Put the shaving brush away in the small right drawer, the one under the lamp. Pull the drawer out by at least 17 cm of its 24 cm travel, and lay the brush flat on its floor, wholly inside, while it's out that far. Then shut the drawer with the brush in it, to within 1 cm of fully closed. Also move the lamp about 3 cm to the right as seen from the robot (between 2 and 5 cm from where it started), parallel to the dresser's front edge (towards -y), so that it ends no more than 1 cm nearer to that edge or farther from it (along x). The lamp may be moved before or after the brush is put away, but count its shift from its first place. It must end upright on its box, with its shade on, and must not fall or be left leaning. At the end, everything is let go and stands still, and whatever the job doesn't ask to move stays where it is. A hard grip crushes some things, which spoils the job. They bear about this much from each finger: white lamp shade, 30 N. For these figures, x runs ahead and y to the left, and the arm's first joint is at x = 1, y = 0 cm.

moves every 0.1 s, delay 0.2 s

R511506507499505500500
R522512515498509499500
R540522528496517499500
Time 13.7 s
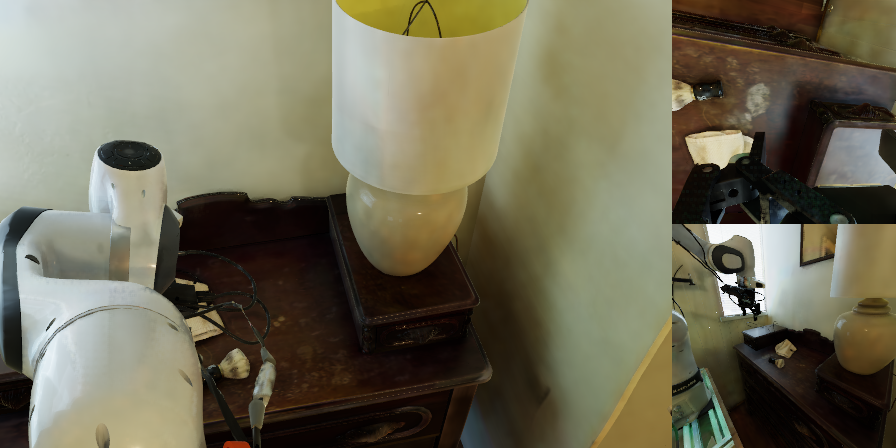C543 R420685388473596505411477460088e474598273

R555530539495523498500
R565537547493527497500
R569540551492529497500
R571540551492530497500
R572539552492530496500
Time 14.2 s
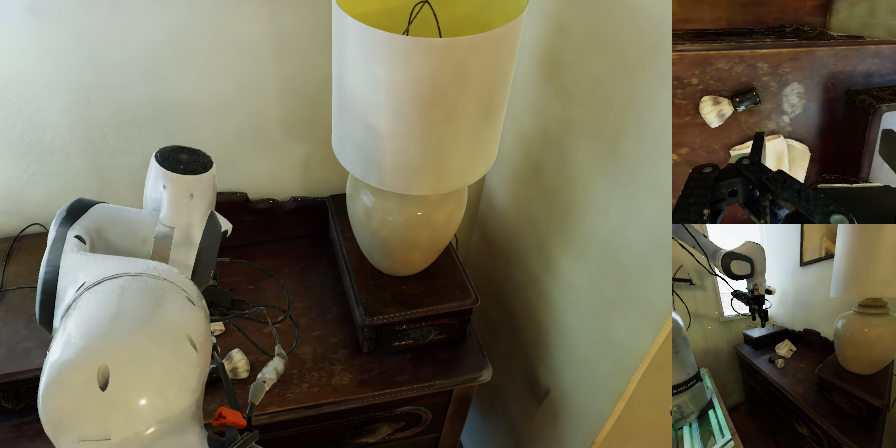C543 R436694397473596505405475483088e469594281

R575537546491531496500
R577536540491531496500
R580534530492529500494
R583533522494528503494
R585530510496526508487
